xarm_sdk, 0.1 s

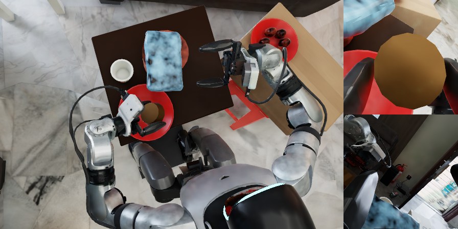R 302 -50 1029, 14 98 12, 73 -19 65, 78. L 246 75 880, 1 -90 -43, -89 -20 41, 65. Camera 206 142 1615, 3 -15 -99, -34 -93 13
right.set_servo_cartesian([301.8, -50.3, 1029.3, 79.6, -48.3, 179.5])
right.set_gripper_position(845)
left.set_servo_cartesian([245.6, 75.5, 879.6, 136.6, -53.6, -39.8])
left.set_gripper_position(707)

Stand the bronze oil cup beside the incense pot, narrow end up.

right.set_servo_cartesian([300.8, -48.2, 1026.3, 79.6, -48.7, 179.6])
right.set_gripper_position(850)
left.set_servo_cartesian([249.1, 60.6, 934.7, 97.1, -51.2, -5.4])
left.set_gripper_position(258)
